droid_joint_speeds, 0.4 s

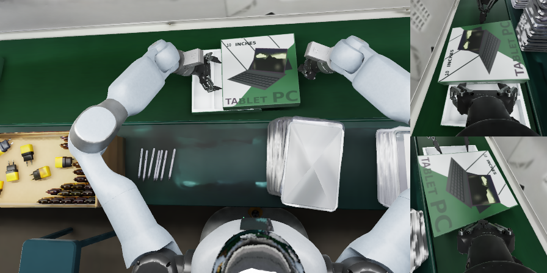R joints -146 -51 94 72 53 -26 -35, 642 -162 72, 28 32 -90, 93 -31 18, 0. L joints 142 59 -80 -62 -61 1 46, 631 120 67, 14 -51 -85, -99 -4 -14, 98. Camera 135 5 1192, 23 15 -96, 3 -99 -14

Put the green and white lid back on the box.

[0.07, -0.09, -0.13, 0.01, 0.18, 0.01, 0.09, 1.00, 0.00, -0.04, 0.02, 0.05, 0.03, -0.08, 0.07, 0.05]
